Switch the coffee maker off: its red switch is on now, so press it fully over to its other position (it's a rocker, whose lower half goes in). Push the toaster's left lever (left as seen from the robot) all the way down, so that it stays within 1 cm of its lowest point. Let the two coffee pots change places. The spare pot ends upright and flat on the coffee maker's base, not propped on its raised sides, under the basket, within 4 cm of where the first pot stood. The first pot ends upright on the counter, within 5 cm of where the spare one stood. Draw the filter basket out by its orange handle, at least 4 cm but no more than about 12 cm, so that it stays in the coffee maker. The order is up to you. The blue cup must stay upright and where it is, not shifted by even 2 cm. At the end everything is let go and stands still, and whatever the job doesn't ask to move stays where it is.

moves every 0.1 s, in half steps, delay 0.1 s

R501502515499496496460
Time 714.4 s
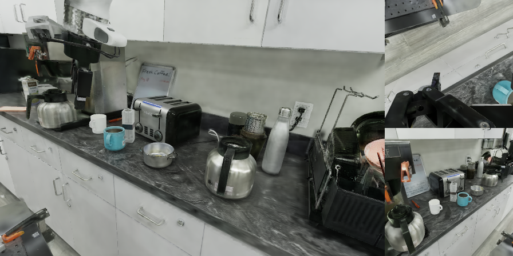C520 R426535372473596508446478581088e369453274

R501504530496494492460
R502508564492486485460
R505510592489480477460
R510510628483474469460
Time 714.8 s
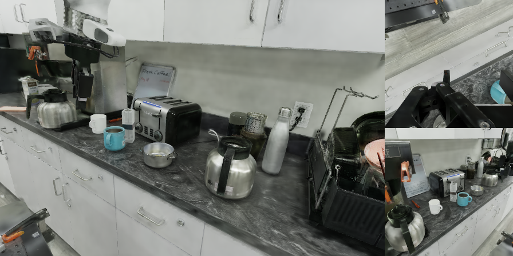C520 R426536376477597507442481579061e371452277

R513512654479470463460
R516514672477468461460
R516516683477466461465
R517518687477466461474
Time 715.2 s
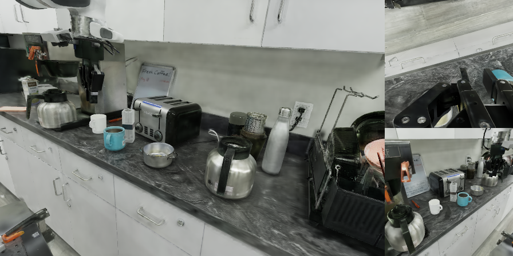C520 R426538395498600497428501569021e378447291

R518518690477466461484
R518518692477466461494
R517516694477466461500
R516516691477468461500
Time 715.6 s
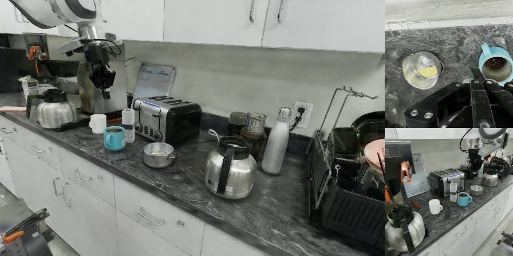C520 R428541420523597489418525552000e389447314

R516516691477468461500
R516516689477470461500
R515516687479472461500
R513514667482478466500
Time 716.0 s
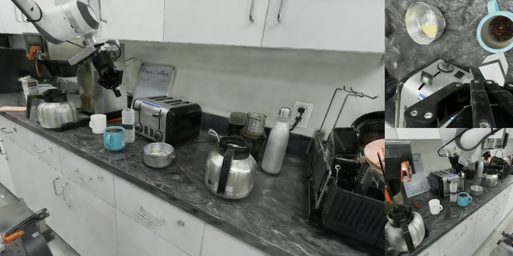C520 R429543446546588486418548531000e397456338

R512512647485482470500
R513506612487488477500
R514500585489490484500
R514492553491496490500
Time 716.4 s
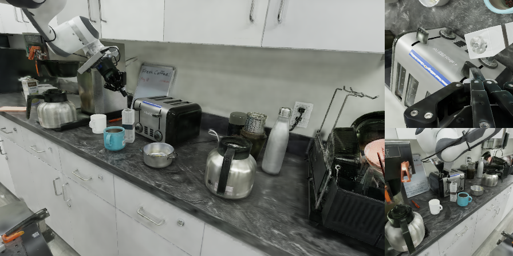C520 R429547465560579487424562519000e398468357

R513486532493498496500
R511484518
R509484510
R506486506
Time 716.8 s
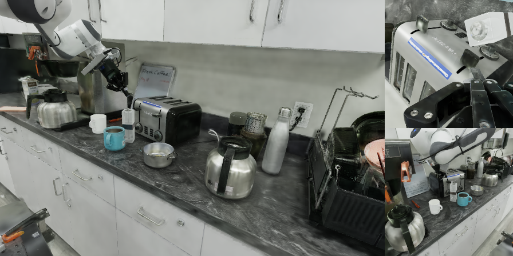C520 R430547470562577487424563517000e398474362

R505488504
R504492506
R503496505
hold
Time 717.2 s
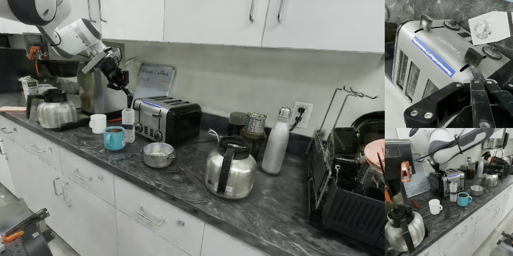C520 R431546470563577486425564516000e397474362

hold
hold
hold
hold
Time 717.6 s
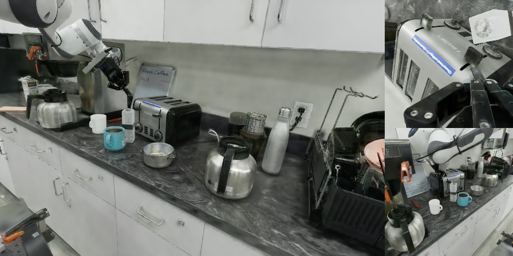C520 R431546471563576485425564515000e397475363

hold
R512512496
R522524492
R537542489
R548558489
R546570490
R537578489
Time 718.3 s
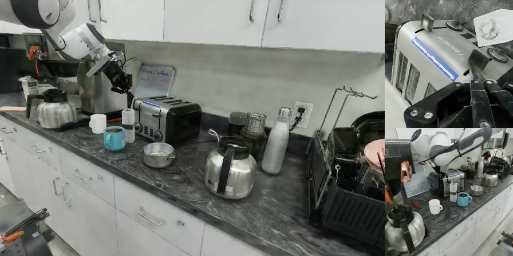C520 R436550470563576484426565515000e399476364

R520580492
R506580494
R497580495506500500500
R497582497506502500500
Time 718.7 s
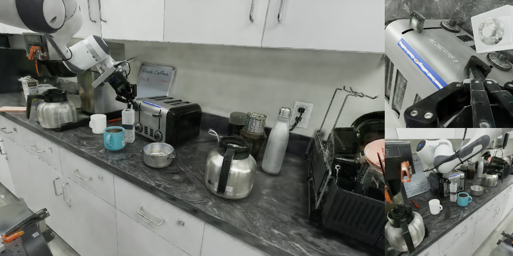C520 R440561469563576484425565513000e401478365

R495578496506502500500
R495574496506502502500
R495556496506502502500
R495542496508502503500
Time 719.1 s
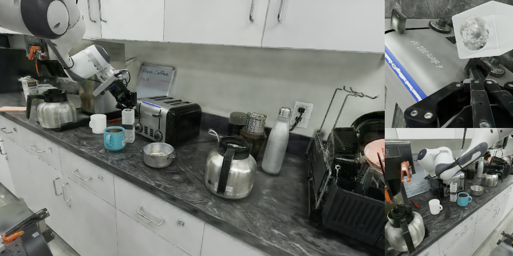C520 R440569469564575484426566513000e401481366

R495542496508502503500
R496544494508502503500
R496548494507502504500
R496550494507502504500
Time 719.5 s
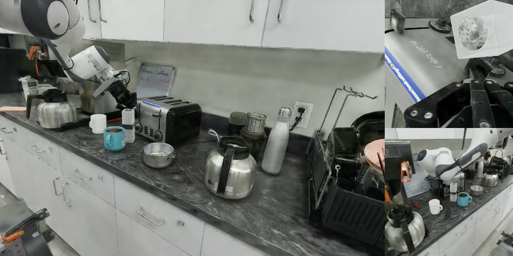C520 R440569469564575484426566513000e401481367

R496552494507502504500
R496552494505502504500
R496554494505502504500
R496554494505502504500
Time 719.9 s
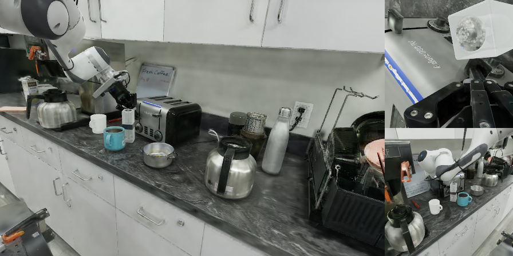C520 R440570469565575484426566513000e401481367

R496554494505502504500
R496550494505502504500
R496538494507502504500
R494530494507504504500
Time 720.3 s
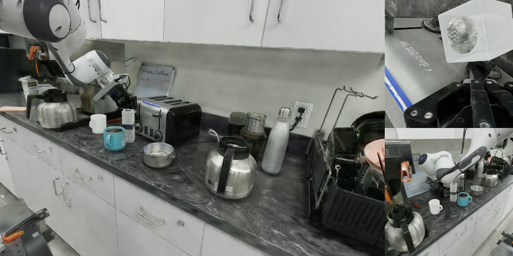C520 R440574469564575484426566513000e402482368

R494530494507504504500
R494530494507502504500
R494530494507502504500
R494530494505502504500
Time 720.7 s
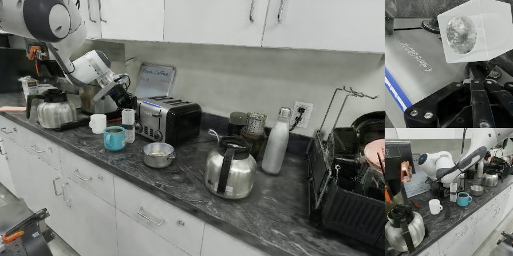C520 R440574469564575484426566514000e402482368

R494530494505502504500
R494530494505500504500
R494512494505500504500
R494494494505500504500
R494458494
R494420492
R495384490
R499356485503498505500
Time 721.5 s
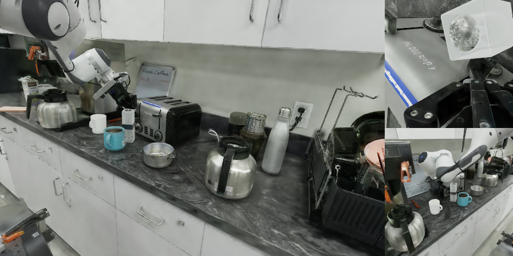C520 R440570470564575485426566516000e401480366

R513362462501492511500
R524378441500488519500
R546414395499480529500
R562440360500472538500
